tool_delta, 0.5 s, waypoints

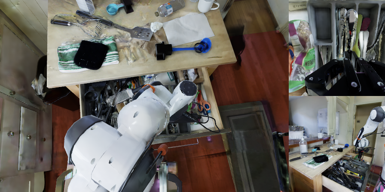R 160 999 239, -2 100 -1, -100 -2 -7, 13. Camera 933, 0 95 31, 100 0 0

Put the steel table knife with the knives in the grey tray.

R499495559502498499487
